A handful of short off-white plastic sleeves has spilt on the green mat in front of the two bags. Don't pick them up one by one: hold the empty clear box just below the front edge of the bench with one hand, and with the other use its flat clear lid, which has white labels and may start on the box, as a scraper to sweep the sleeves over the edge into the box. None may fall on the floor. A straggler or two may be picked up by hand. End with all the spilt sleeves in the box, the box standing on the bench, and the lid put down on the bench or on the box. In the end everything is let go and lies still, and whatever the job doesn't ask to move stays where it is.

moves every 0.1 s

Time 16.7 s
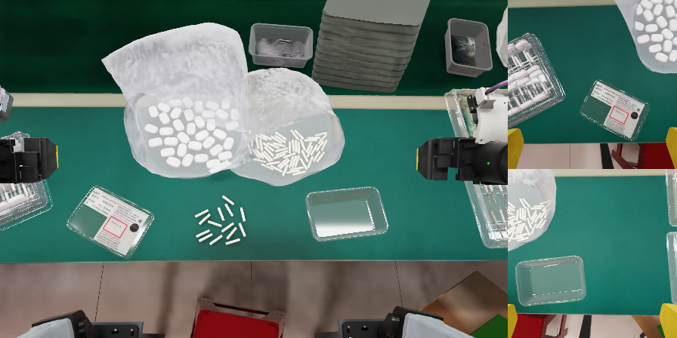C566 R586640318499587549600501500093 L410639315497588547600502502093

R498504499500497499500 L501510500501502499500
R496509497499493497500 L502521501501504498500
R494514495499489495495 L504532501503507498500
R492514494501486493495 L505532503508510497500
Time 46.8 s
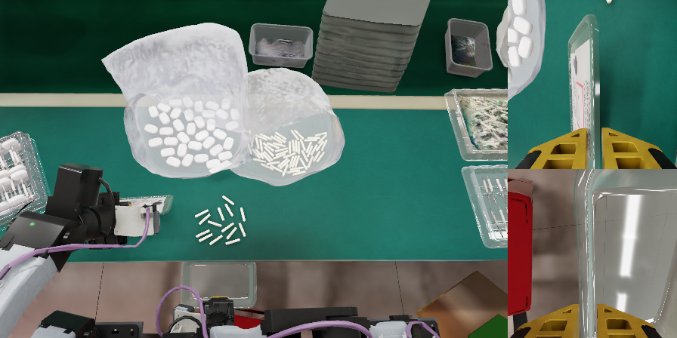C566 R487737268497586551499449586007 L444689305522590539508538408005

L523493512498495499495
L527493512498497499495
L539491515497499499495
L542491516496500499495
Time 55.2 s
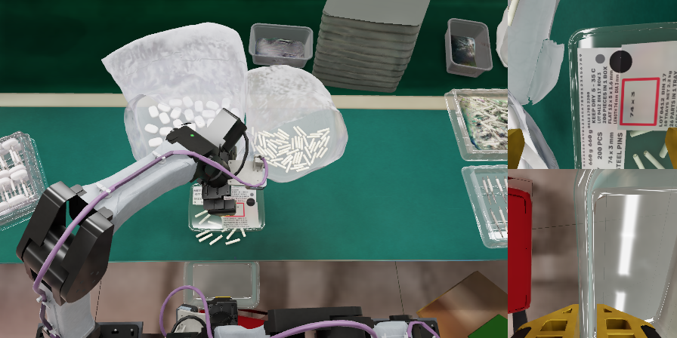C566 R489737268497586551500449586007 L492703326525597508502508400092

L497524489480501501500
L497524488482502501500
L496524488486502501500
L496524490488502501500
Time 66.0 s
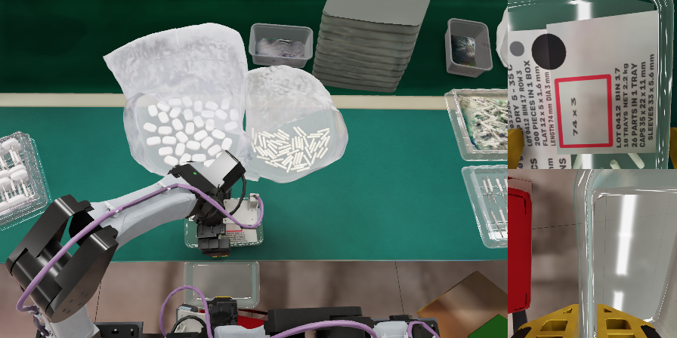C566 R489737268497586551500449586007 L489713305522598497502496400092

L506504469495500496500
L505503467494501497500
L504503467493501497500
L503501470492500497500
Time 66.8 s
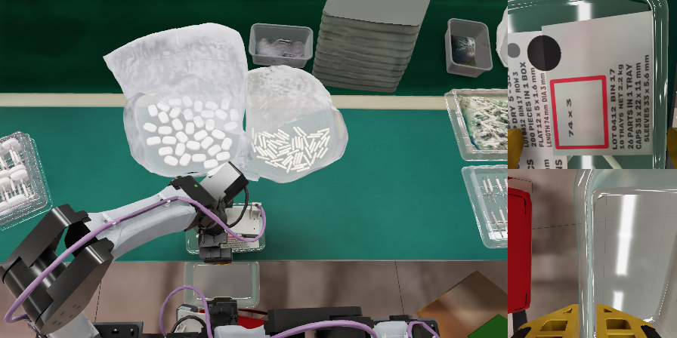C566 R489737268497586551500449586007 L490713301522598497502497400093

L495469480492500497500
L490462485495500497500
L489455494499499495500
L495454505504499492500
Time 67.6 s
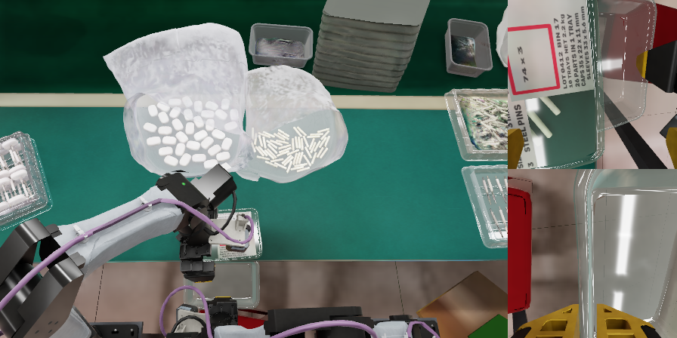C566 R489737268497586551500449586007 L481705289514597481502481402093

L516474522511500487500
L517474523512500487500
L518474523512499487500
L517476522511499488500
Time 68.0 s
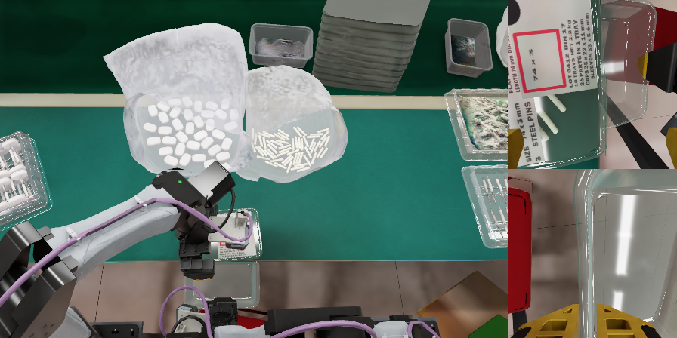C566 R489737268497586551500449586007 L482702291517597484502484401093

L515482518509500490500
L511491513506500493500
L507498508504500496500
L504500504502500498500
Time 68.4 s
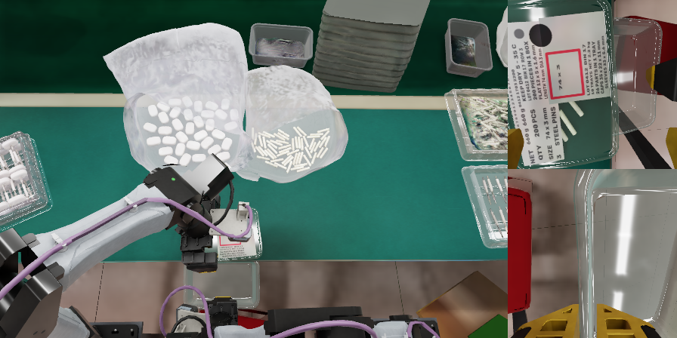C566 R489737268497586551500449586007 L484699294523597490501489401093

L502501502
hold
hold
L499501499
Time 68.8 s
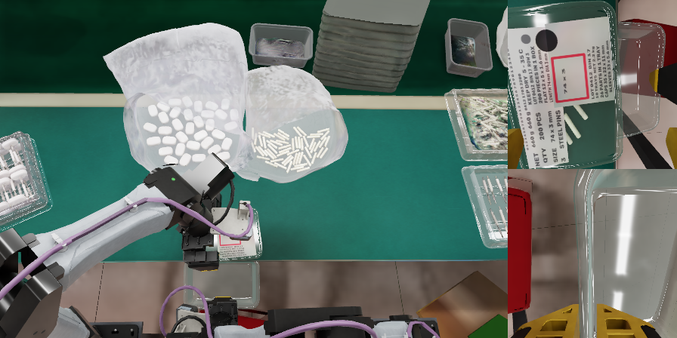C566 R489737268497586551500449586007 L485699295524597491501490400093

L499501498
L499501498
L499501498
L499501498
L499501498
L499501499
L500504502
L502505506
L505510513
L508515520
L511519527
L512521529
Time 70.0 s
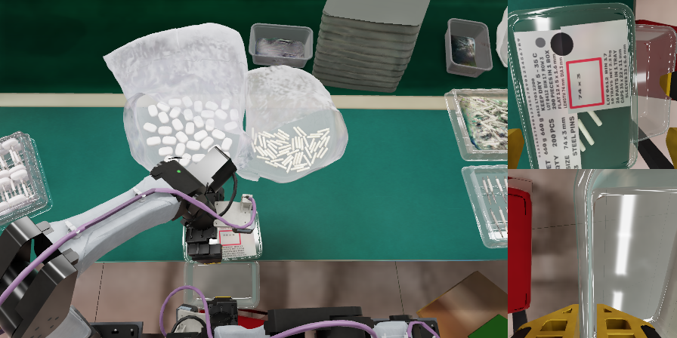C566 R489737268497586551500449586007 L487701300524597491501490401093

L511521526
L511521524
L508521517
L506522513
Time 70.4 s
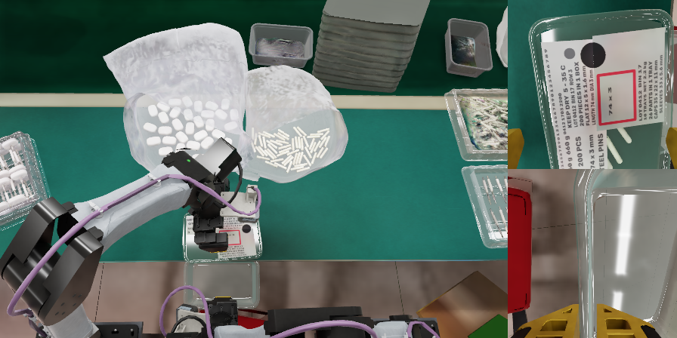C566 R489737268497586551500449586007 L489706306524597491501490400093

L503522508
L502522506
L501523504
L499526501
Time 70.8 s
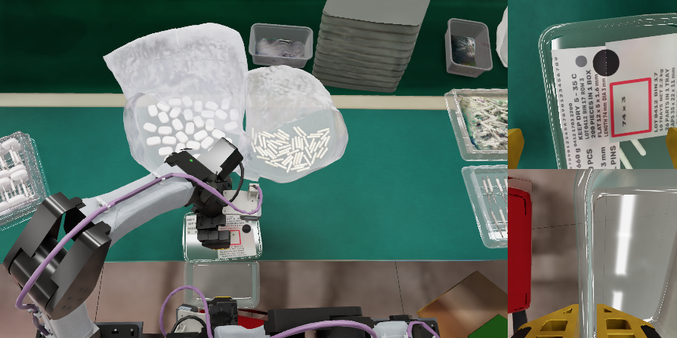C566 R489737268497586551500449586007 L490708308526596493501493400093

L497525497
L496525494497500503500
L496521492497500503500
L496519491497500503500
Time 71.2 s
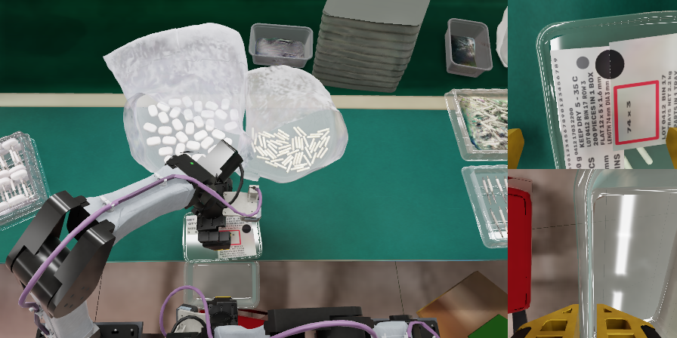C566 R489737268497586551500449586007 L490710308526596493501493400093

L496518488497500503500
L496516486497499503500
L497514484497499502500
L499510483
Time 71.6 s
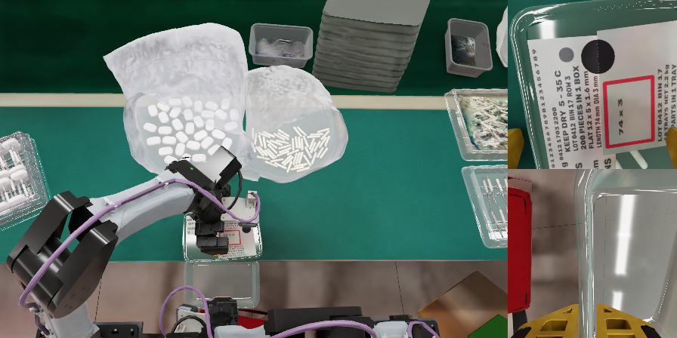C566 R489737268497586551500449586007 L489713305525597491500491400093

L500507483
L501503484
L500503483
L500502483
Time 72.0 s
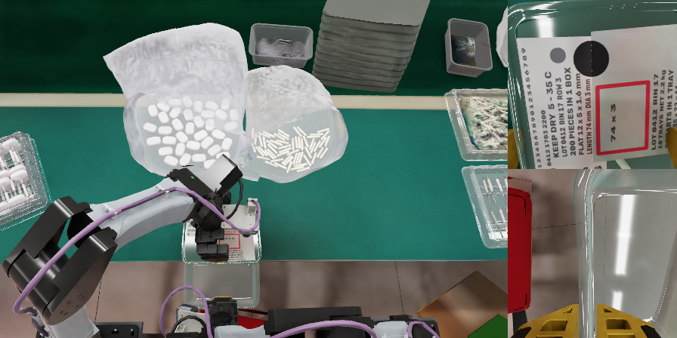C566 R489737268497586551500449586007 L489714301525596492500491400093

L499503483
L499503483
L499503484
L499502485
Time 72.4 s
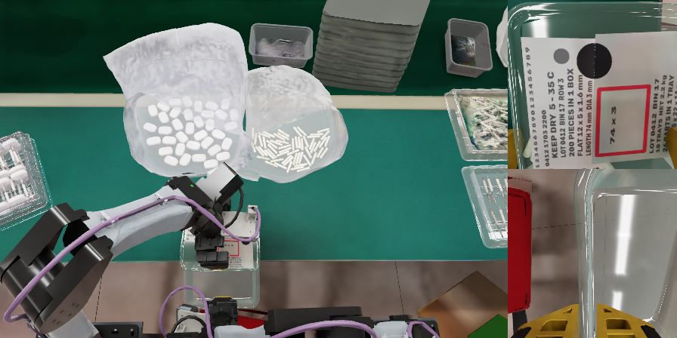C566 R489737268497586551500449586007 L490714298525596491500491400093

L499501488
L499501491
L498498494
L498496494
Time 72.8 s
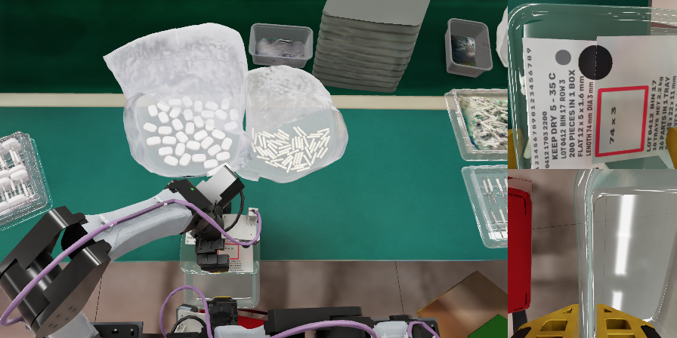C566 R489737268497586551500449586007 L490714297525596491500491400093

L498490496
L498484497
L495478496
L493472496
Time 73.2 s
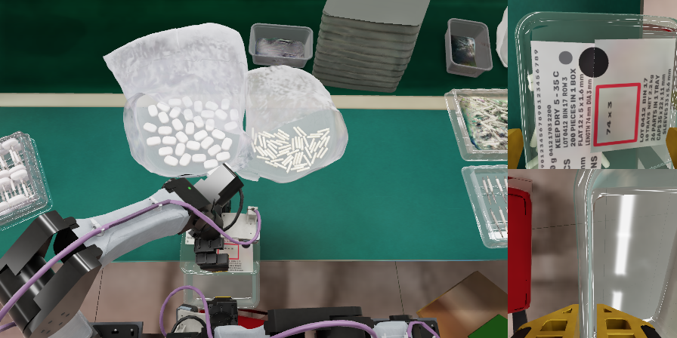C566 R489737268497586551500449586007 L490710297526596492500492400093

L492473496
L490477495498499503500
L491486494498499503500
L492493495498499503500
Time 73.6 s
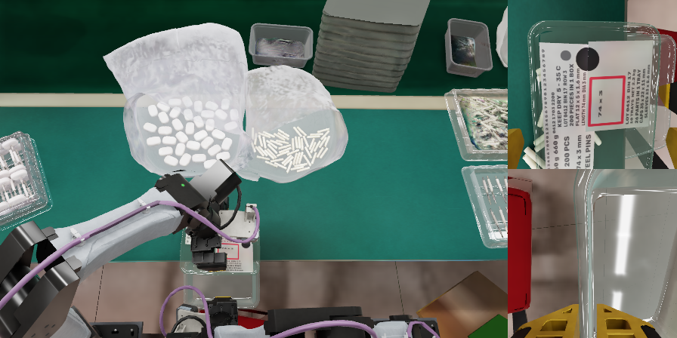C566 R489737268497586551500449586007 L489704296527596493500492400093

L494496497498499503500
L495497498498499503500
L495497498
L496497499
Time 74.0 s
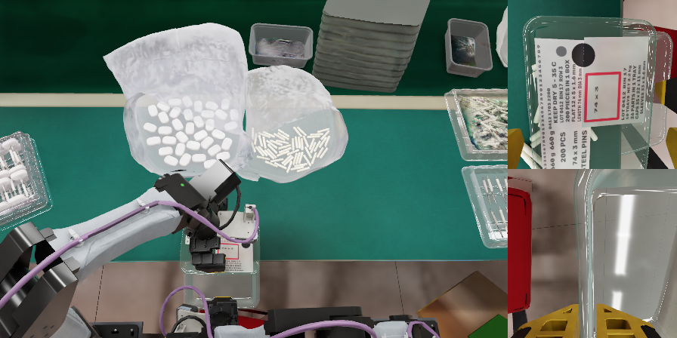C566 R489737268497586551500449586007 L488703295526596491500491400093

L497498500
L498498501
hold
hold
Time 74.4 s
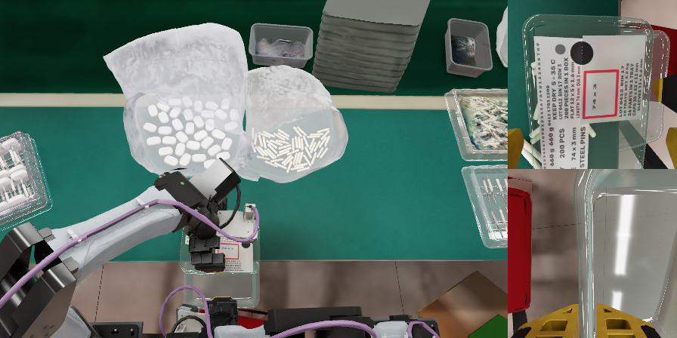C566 R489737268497586551500449586007 L488702295525596491501490400093

hold
hold
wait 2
R508500495 L500501500504500500500
R516500491 L500501498508500500500
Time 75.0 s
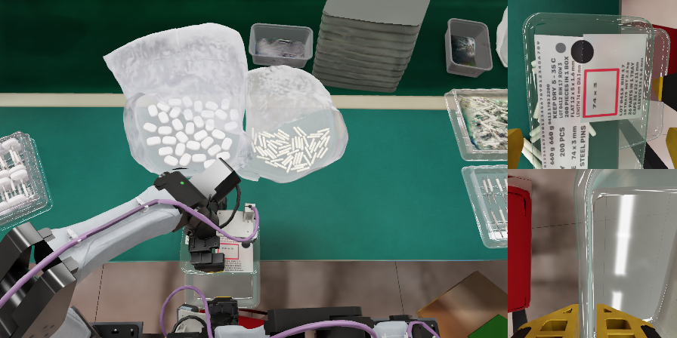C566 R491738268499586552499448586007 L487702295524597491501491400093

R528500487 L501501496513500499500
R531495482 L501502494517500499500
R523489482500501507495 L504503494518501499500
R518486486499502510495 L506503498518500498500
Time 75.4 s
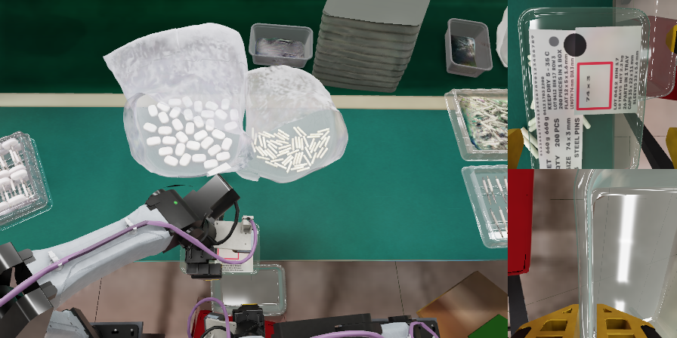C566 R506740264505585552493448585007 L486702292523597503500503400093

R519488490499502511495 L506504500519499498500
R526490493499502510495 L506504501520499497500
R515492493499502509495 L506503502516499497500
R513492493498502510495 L506501503516499497495
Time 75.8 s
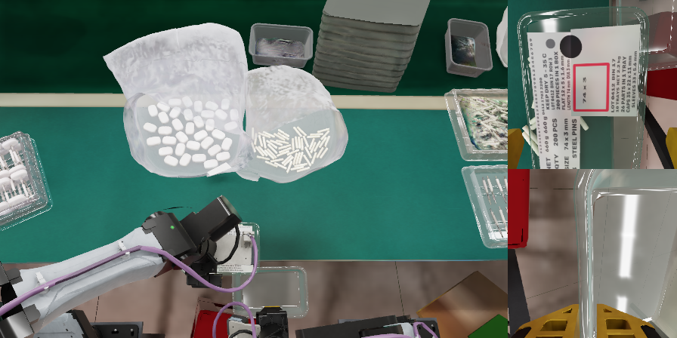C566 R518739263505585553494447585007 L487702290523596516499516401092

R515493493498502511495 L507500504517499497495
R527493494498501510495 L506501500519499497500
R518494494498501509495 L506501501516499496500
R517496493498501509495 L506500502517498496500
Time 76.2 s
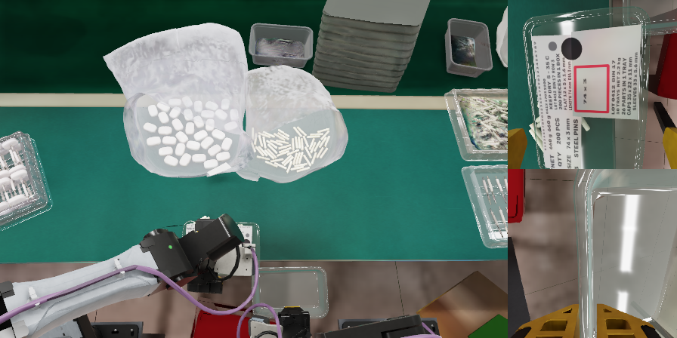C566 R530738263504585553495447585007 L487703288523593527498529404088

R518497492498501509495 L506499503519498496500
R525497492498501509495 L507499501520499496500
R518497494497502508495 L507498500524499495500
R508497494497502509495 L507496501527498494500
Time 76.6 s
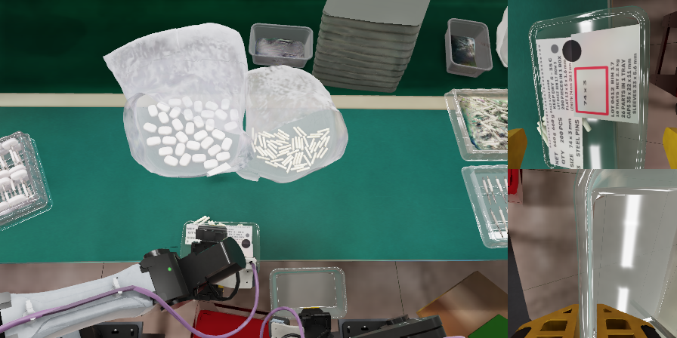C566 R540737263503584554495446584007 L487704286523588542495544410088

R496498494497502509495 L507495500529498494495
R492499493497502508495 L508492501530497493495
R491499494497502507495 L508491502531496492500
R491499494497501506495 L507490502532496491500
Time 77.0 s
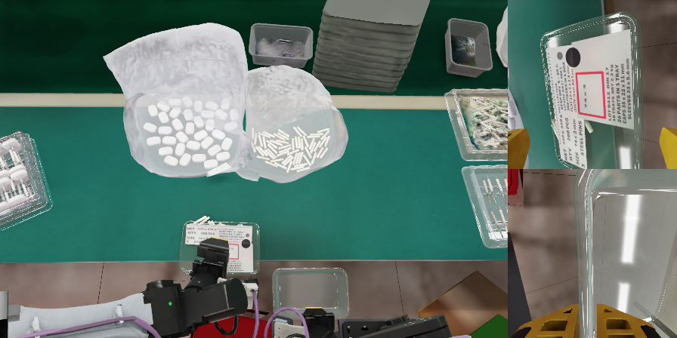C566 R541737262501584554497446584007 L489705283525575561492564424084

R491499495497501505495 L505491502532495491500
R492499495497501505495 L504492502531495492500
R493499495497501505495 L503494501530495493500
R494499495497500504495 L502494500530495492500
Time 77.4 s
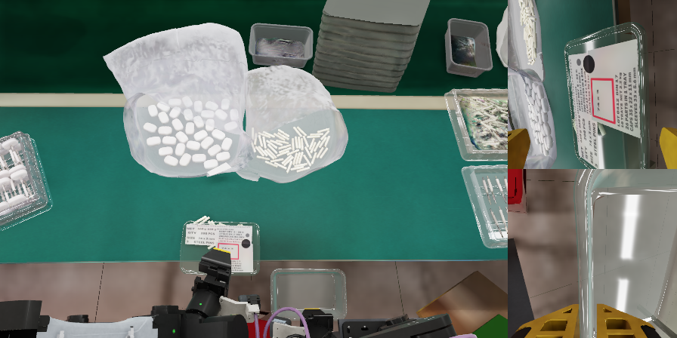C566 R539737262498585553500447585007 L490704281527557578492582443084

R498500497 L501501500525495492500
L499507501519496493500
R502501500 L498505503513496493500
L499505502509497493500
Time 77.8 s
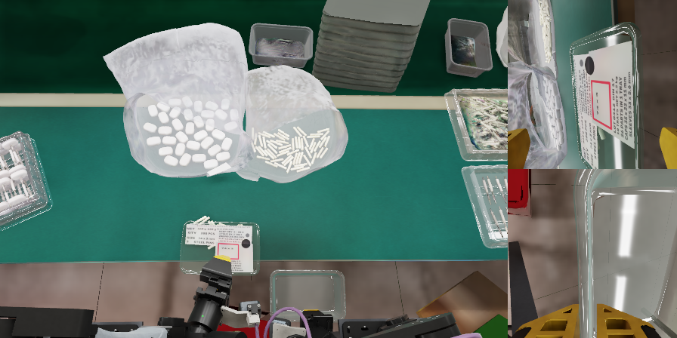C566 R539737261497586551500449586007 L491708281526545586495589455084

L499506500507498494500
L498510499506498496500
L495511499506498497500
L495509500505498496500
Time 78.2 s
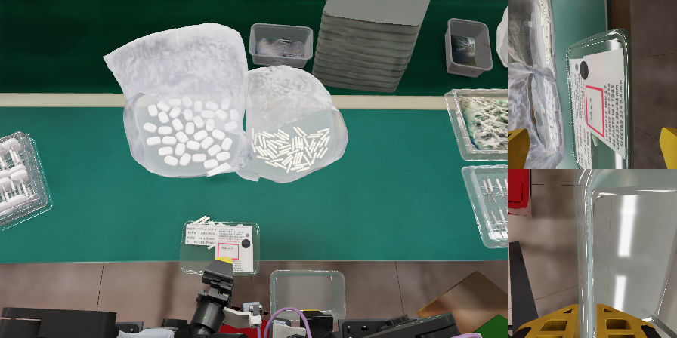C566 R539737261497586551500449586007 L492711281526542587496590457084

L495508500505498496500
L495508500504498496500
L495509499504498496500
L494506499504499497500
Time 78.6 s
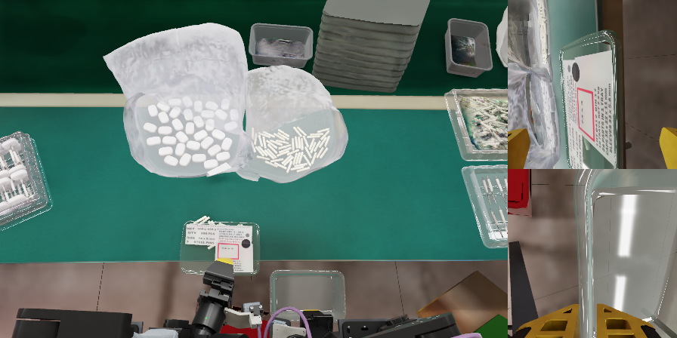C566 R539737261497586551500449586007 L492713281526542587497590457084

L494504499504499497500
L493501500504499497500
L493501500504499497500
L493502500504499498500
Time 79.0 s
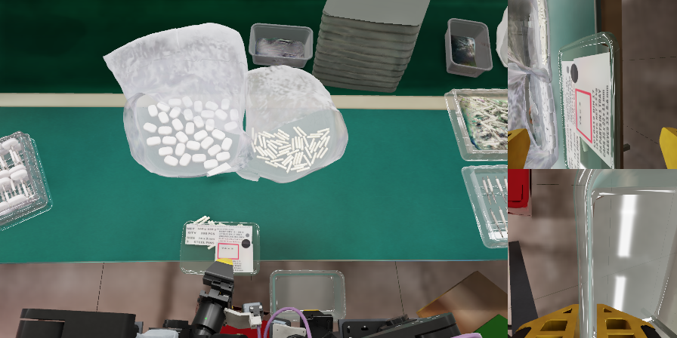C566 R539737261497586551500449586007 L492713281527541587498590457084

L493502500504499499500
L495501500504499499500
L498498500503499498500
L499498500502499498500
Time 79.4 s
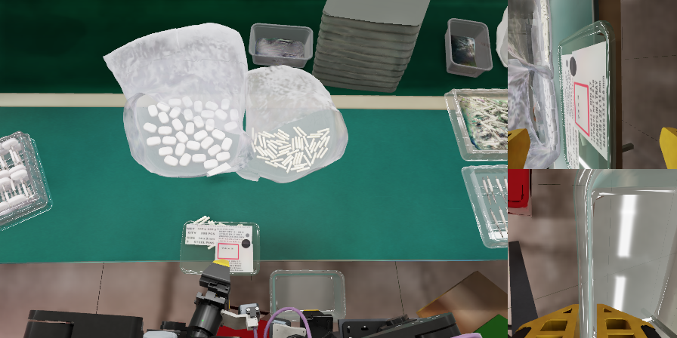C566 R539737261497586551500449586007 L491714280527539588499592460084

hold
hold
hold
hold
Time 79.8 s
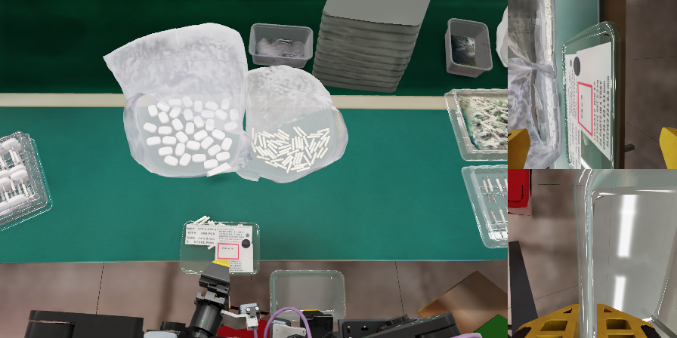C566 R539737261497586551500449586007 L491713281527537589500592461084

L500501503
L500501506
L501501512
L502501517
L503501520
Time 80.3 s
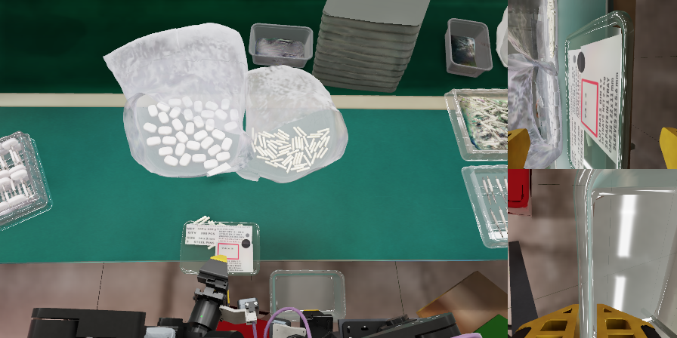C566 R539737261497586551500449586007 L490713284525536590501593462084

L506501517498503501500
L509500511498504501500
L509500507498505501500
L508500505498504501500
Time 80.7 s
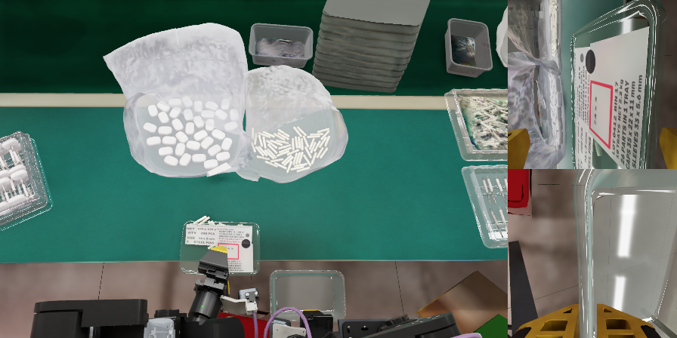C566 R539737261497586551500449586007 L490713288525536590501593463084

L506501505498504501500
L505499504498504501492
L505498502497503501492
L505495500497503501487
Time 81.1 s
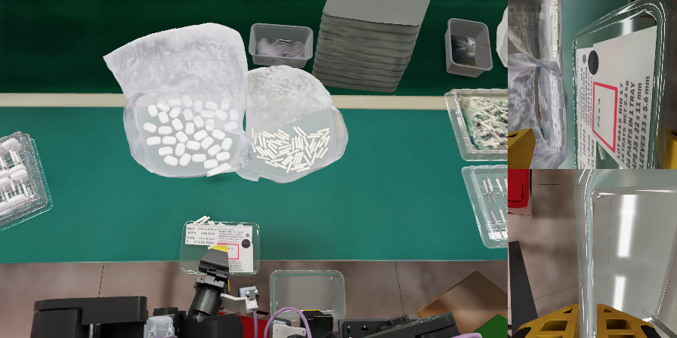C566 R539737261497586551500449586007 L490712289525536590500593463075

L505492500497503501491
L505490499497503500481
L506489499497503500485
L505490499497503501475
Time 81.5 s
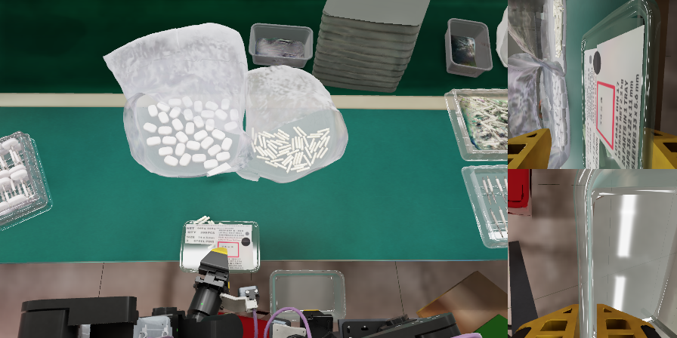C566 R539737261497586551500449586007 L490710289525536590501593463051

L505490499497503501483
L506489499497503501473
L506489499497503500481
L507490500497503500482
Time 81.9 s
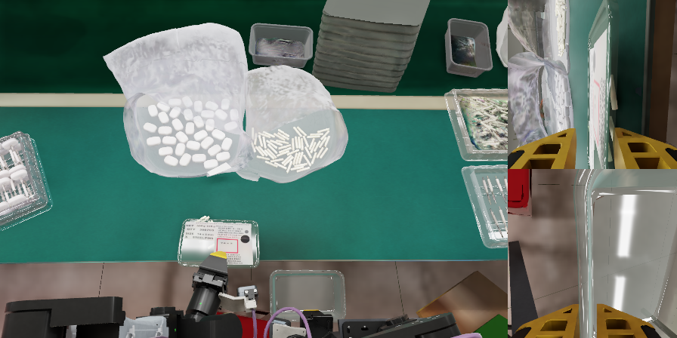C566 R539737261497586551500449586007 L489708289525536590500593463018

L507491500497503500491
L508493500497503500483
L508494500498503500487
L509494500498503500500
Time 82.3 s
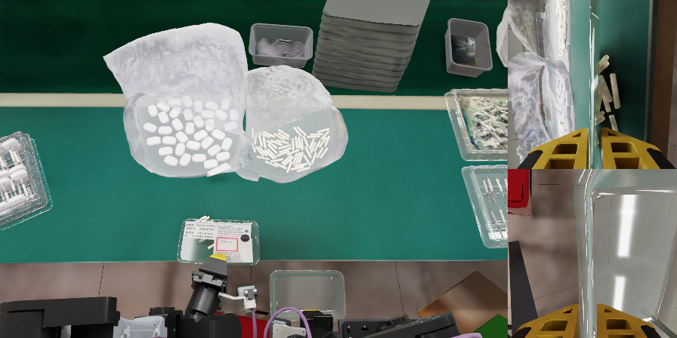C566 R539737261497586551500449586007 L489708288525536590500593463004

L509494500498503499500
L509494500498503499500
L508489501498502499497
L507485502
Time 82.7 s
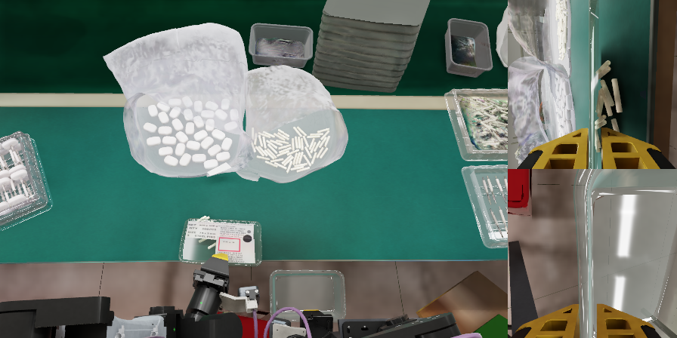C566 R539737261497586551500449586007 L491706288527537589500592462004

L504477505
L500473506
L499473511494500502497
L499477513488501503497
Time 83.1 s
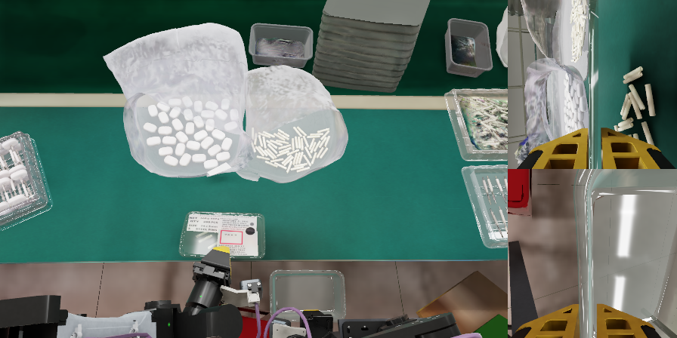C566 R539737261497586551500449586007 L492696291528538588503591460004

L499484516481501505497
L498493515476502506497
R498500500 L498499514472503506497
R497500500 L498502511470503506497
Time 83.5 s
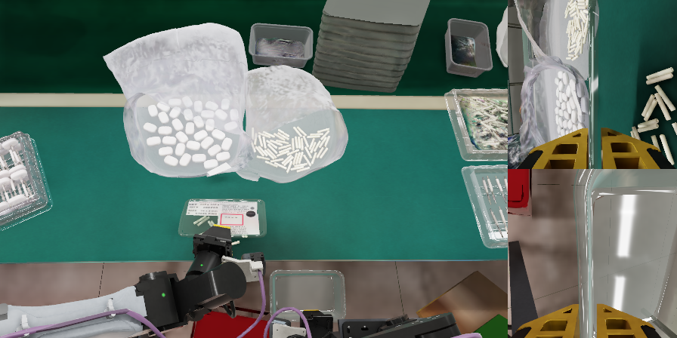C566 R539737261497586551500449586007 L492689299526555580503582443004

R482499501 L498501509468504504497
R468499501 L500498507468504503497
R455499502 L500500505469504502497
R454500503 L501503502470504503497
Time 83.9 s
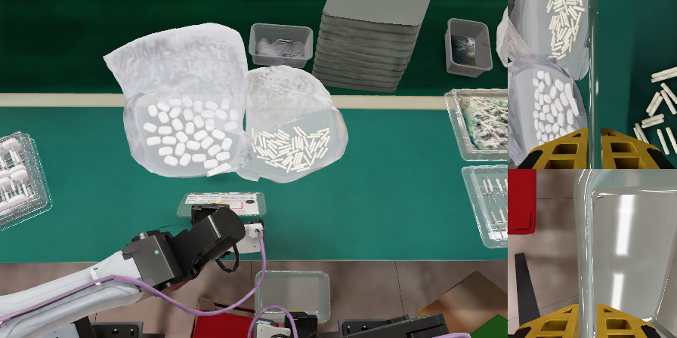C566 R528737260494586550503450587007 L491682306527573563505565424004

R466500505502499495495 L501510499473504504497
R469500505502499494495 L500511498474504505497
R468500506502499493495 L500508500474504504497
R470500506502500494495 L501505501476504503497
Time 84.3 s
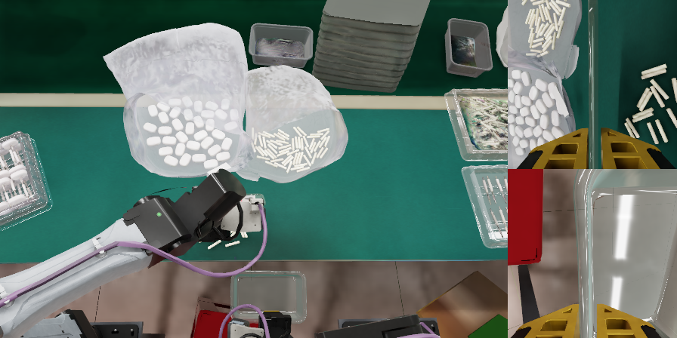C566 R514737260493587550503450587007 L491681309526585547505547412004

R468500507502500494495 L502508501478504503497
R468501507502499494495 L501513498479504503497
R473502507502499494495 L501515496482504503497
R475502510502499494495 L501520496487504502497
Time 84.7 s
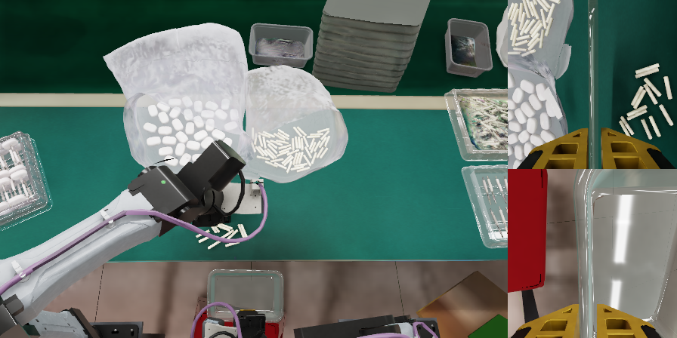C566 R502736261493587549503451587007 L491681312525591533504534406004

R480501513502500494495 L502523496490504502497
R484502513502500494495 L503523496493503501497
R487502513502500495495 L502521497494502501497
R490503511502499494495 L502518497495502501497
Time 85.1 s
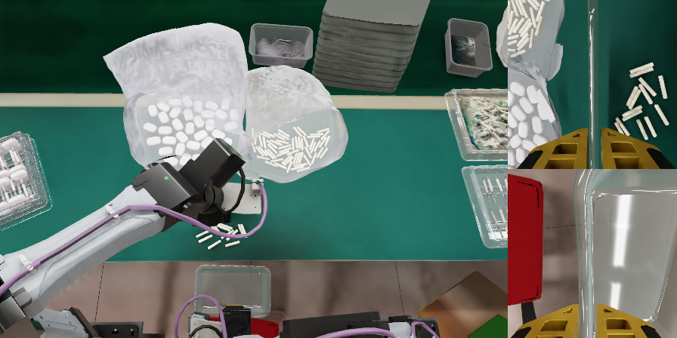C566 R495736263494587550503450587007 L491682312525592530503530405004

R491503511502499495495 L502518498495502501497
R491503511502500495495 L502518498496502501497
R493503510502500495495 L502518498496502501497
R496503508502500496495 L502518498496502501497
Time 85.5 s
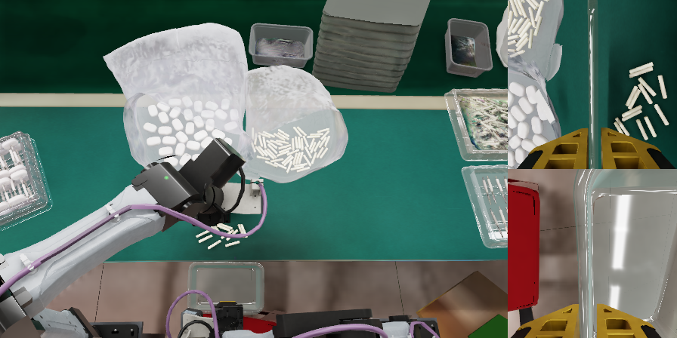C566 R491736265495587550502450587007 L491683312526592530503530405004

R497503507502500496495 L502518498496502501497
R497503507502500496495 L502517498496502501497
R494503509502500496495 L502515498496501501497
R494503509502500496495 L502508499
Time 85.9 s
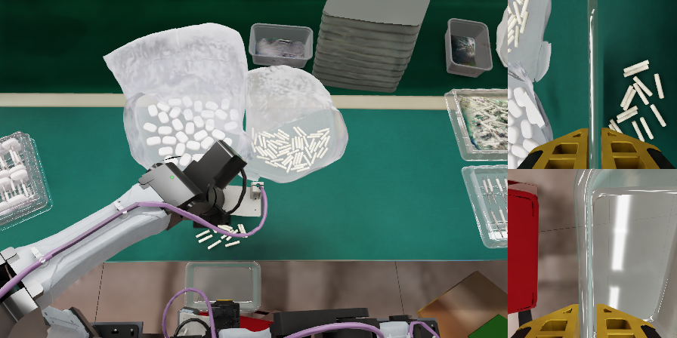C566 R489736266495587550501450587007 L491687311524593526501526404004

R497503507502500496495 L502502500
R500503505502500496495
R502504504502500496495
R502504504502500496495
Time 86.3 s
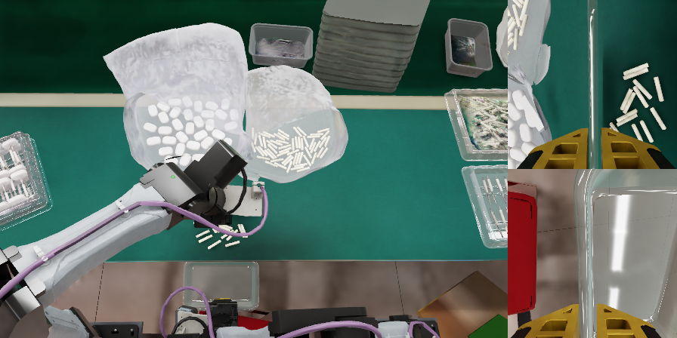C566 R489736266495587550501450587007 L491687311525593526501526404004

R502504504502500497495
R502503504502500497495
R501501503
R500500502
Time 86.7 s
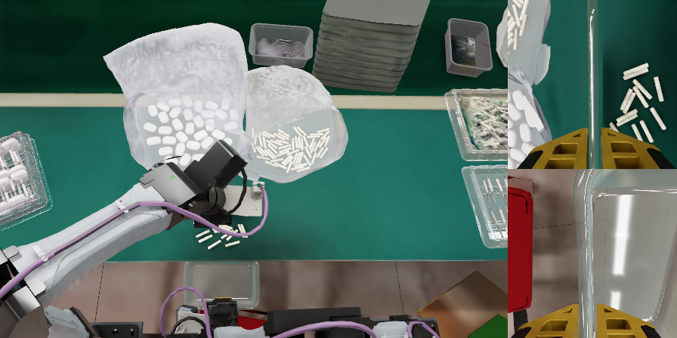C566 R489737267497586551500449586007 L491687311525593526501526404004

hold
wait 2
L499503500
L498506501
L497513502
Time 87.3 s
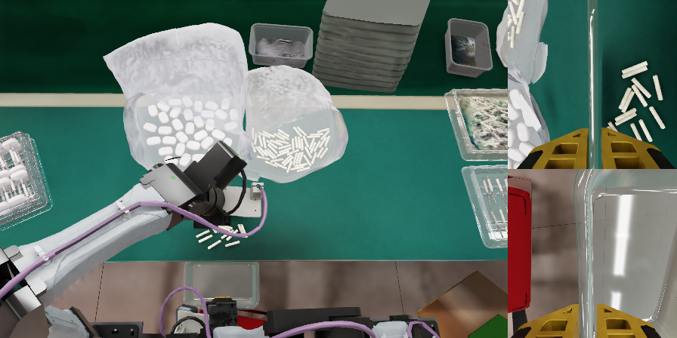C566 R489737267498586552499448586007 L491688311525594525501526403004

L498517503
L499516503
L502513502
L504508500
